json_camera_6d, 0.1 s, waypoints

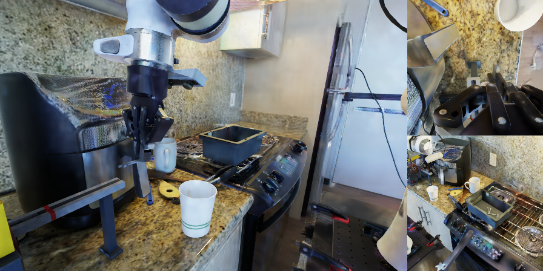R -119 38 391, -11 98 15, 77 18 -61, 5. Camera 319, 3 -97 -25
{"arm": {"position": [-0.119, 0.038, 0.391], "rotation": [0.623, -0.049, 0.781, 0.774, 0.183, -0.606], "gripper": 0.005}}

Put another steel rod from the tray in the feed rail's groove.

{"arm": {"position": [-0.195, 0.066, 0.350], "rotation": [0.545, -0.042, 0.837, 0.830, 0.164, -0.533], "gripper": 0.000}}
